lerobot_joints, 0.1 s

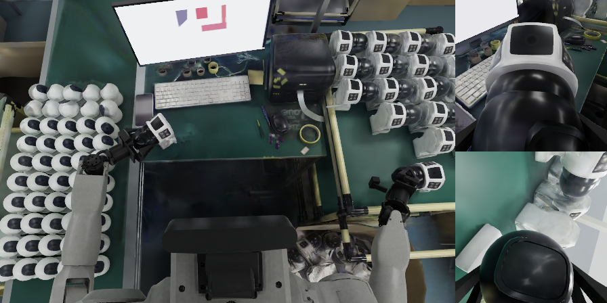R joints 40 -23 -32 109 68 -15 20, 336 -670 102, 71 -59 -39, 47 -1 88, 81. L joints -12 34 4 -99 21 9 53, 520 278 123, 56 -78 -29, -81 -59 1, 75. Camera 140 6 1165, 29 -2 -96, -4 -100 1
{"right_j1.pos": 39.6, "right_j2.pos": -23.1, "right_j3.pos": -31.8, "right_j4.pos": 109.1, "right_j5.pos": 67.7, "right_j6.pos": -14.9, "right_j7.pos": 19.7, "right_grip.pos": 90, "left_j1.pos": -12.2, "left_j2.pos": 34.3, "left_j3.pos": 4.0, "left_j4.pos": -99.3, "left_j5.pos": 20.7, "left_j6.pos": 8.6, "left_j7.pos": 52.7, "left_grip.pos": 84}

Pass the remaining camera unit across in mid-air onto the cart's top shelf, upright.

{"right_j1.pos": 39.7, "right_j2.pos": -23.3, "right_j3.pos": -31.9, "right_j4.pos": 109.0, "right_j5.pos": 67.4, "right_j6.pos": -14.6, "right_j7.pos": 20.4, "right_grip.pos": 44, "left_j1.pos": -12.2, "left_j2.pos": 34.3, "left_j3.pos": 4.0, "left_j4.pos": -99.3, "left_j5.pos": 20.7, "left_j6.pos": 8.6, "left_j7.pos": 52.7, "left_grip.pos": 39}
